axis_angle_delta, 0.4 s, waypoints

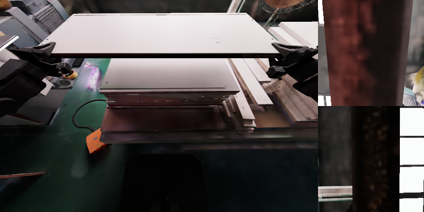R 576 -367 383, 93 36 5, -5 -1 100, 19. L 584 403 385, 99 -15 7, 7 1 -100, 20. Base. Camera 222 26 588, 51 1 -86, 1 -100 -1

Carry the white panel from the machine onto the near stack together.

right position: -0.6 -1.1 -9.4; rotation: -0.14 -0.68 0.72 0.3; gripper: 0.0
left position: -0.7 -1.1 -9.2; rotation: 0.82 -0.58 0.03 0.4; gripper: 0.0
base: 0.0 0.0 0.0
